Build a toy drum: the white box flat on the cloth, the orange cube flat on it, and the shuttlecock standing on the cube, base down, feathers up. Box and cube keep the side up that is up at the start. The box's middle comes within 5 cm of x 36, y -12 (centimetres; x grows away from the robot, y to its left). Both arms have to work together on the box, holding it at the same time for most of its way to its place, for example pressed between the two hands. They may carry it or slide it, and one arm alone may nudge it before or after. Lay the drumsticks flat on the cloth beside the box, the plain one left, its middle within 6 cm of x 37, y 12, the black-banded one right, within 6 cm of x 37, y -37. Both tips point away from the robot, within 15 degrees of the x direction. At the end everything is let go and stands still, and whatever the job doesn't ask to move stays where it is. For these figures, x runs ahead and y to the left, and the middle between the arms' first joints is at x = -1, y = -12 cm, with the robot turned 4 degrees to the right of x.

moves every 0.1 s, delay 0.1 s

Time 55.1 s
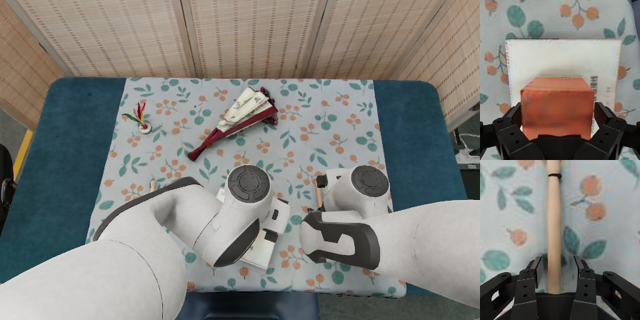C567 R560714292501600500600499505038e562558228 L503695285501600500465500406085e450554216

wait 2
R500491500 L500492500
R500482500 L500483500
R501461499 L500464500
R501442497 L500447499
R507434493 L497448502
R512433488 L493455505
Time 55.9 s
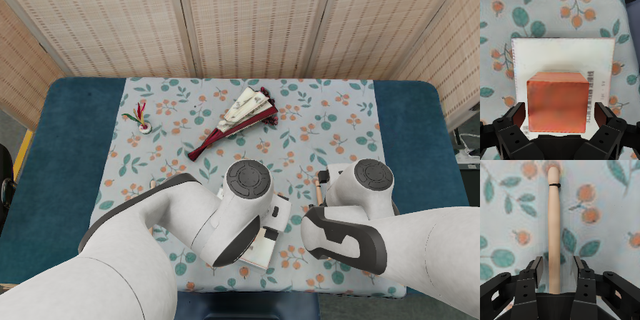C567 R561706294501600500600499505038e562556222 L502687285500600501466501406085e448552212

R516438483 L489467507
R512457481 L490482505
R514462478 L486493510496497496500
R517464476 L483500514495494494500
R519463476 L479503517495492493500
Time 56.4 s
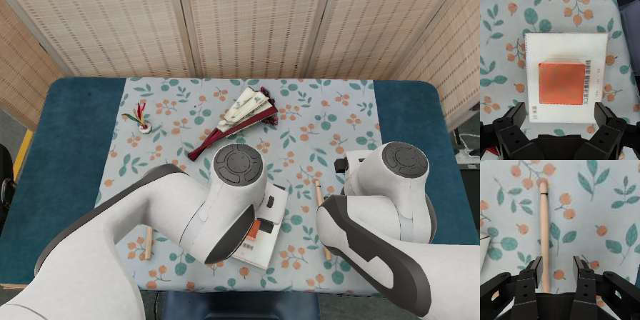C567 R566688293503600500600497505038e562551202 L499676288501600502467502406085e444551203

R519464477 L472505522495490491500
R517467478 L469508525495488489500
R510477481 L466511527496487488500
R504487483 L465513530497487487500
R499494486 L466516531498486487500
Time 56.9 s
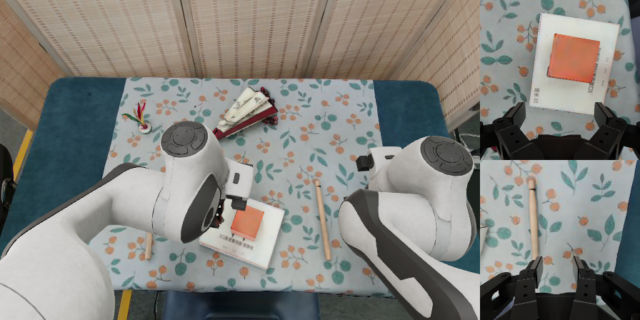C567 R573677290502600501600498504038e562550190 L487677295513599498482500402085e441551205

R497499487 L467517532499486487500
R498500488 L467518533499486488485
R498499489 L467518533500486488485
R498498491 L467518535500486488488
R497497494 L467518537501486487500
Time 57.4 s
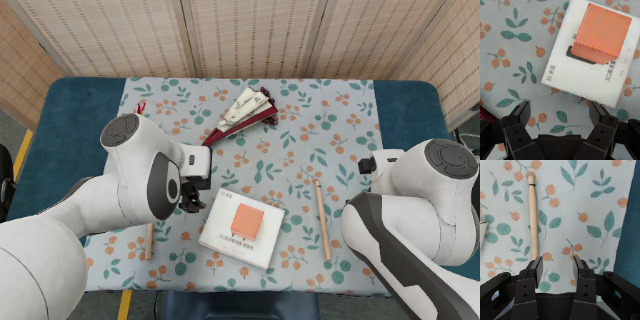C567 R574677287502600499600498505038e562551188 L472681305530595501503500400070e440552211

R497498497 L467518539501486488500
R496499499 L466519540502486488500
R497500500 L466519540502486488500
R498501501 L465520540502486488500
R499501501 L465520540503487488500
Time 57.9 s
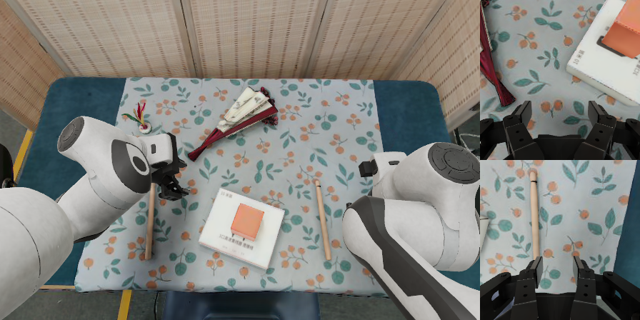C567 R573676286501600500600499505038e562551185 L459685315543590510522501402071e438554220

L465520540503487488500
L466520539503487487500
L466519539504487487500
L466519540504487487500
L466520540505487487500
